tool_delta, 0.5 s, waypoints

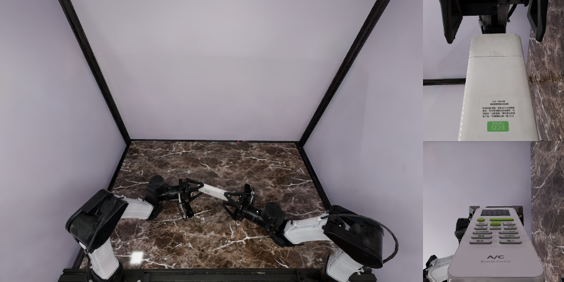R 79 700 338, -88 -1 47, -1 100 1, 88. L -27 701 391, 99 0 17, 0 100 0, 54. Camera 874, 2 72 69, 100 -3 0

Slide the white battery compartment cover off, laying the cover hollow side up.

R503501509499501498500 L500500500500500500489
